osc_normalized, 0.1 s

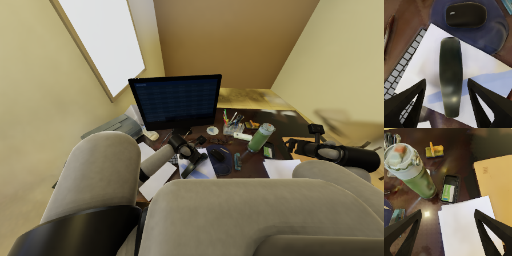R 371 -469 230, 68 -18 -71, -26 -97 0, 85. L 385 30 107, 26 -35 -90, -76 -65 3, 66. Base. Camera 62 60 678, 70 -1 -72, -1 -100 1

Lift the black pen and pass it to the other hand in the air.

[0.000, 0.000, 0.000, 0.000, 0.000, 0.000, -0.90, 0.150, 0.148, 0.013, 0.050, 0.007, -0.055, -0.01, 0.000, 0.000, 0.000]
